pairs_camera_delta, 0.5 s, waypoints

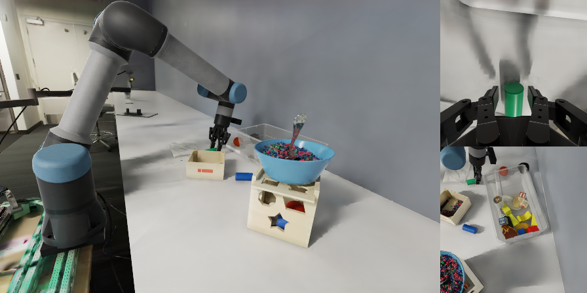R -22 5 1011, -25 96 15, 60 27 -75, 41. Camera 355, 5 -95 -32

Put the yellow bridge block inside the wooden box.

position x=+54 y=-135 z=-31 rotation rx=+1.2 ry=-0.4 rz=-1.0 grip=-1
